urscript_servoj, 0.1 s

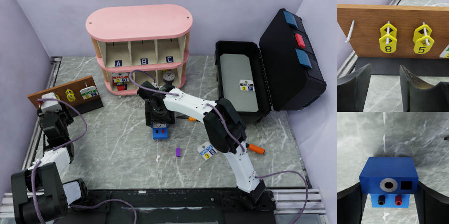R joints 47 127 100 -52 12 43, 319 23 38, 30 2 -95, 4 -100 -1, 62. L joints 17 67 15 38 -7 -1, 329 425 132, 90 40 -19, 41 -91 0, 39. Camera -185 13 961, 52 -3 -85, -2 -100 2
servoj([0.8142, 2.2086, 1.7498, -0.9130, 0.2056, 0.7535]) # right
rq_move(72) # right
servoj([0.2893, 1.1688, 0.2607, 0.6707, -0.1295, -0.0191]) # left
rq_move(139) # left

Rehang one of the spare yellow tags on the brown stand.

servoj([0.8342, 2.2253, 1.7701, -0.8890, 0.2463, 0.7828]) # right
rq_move(192) # right
rq_move(137) # left
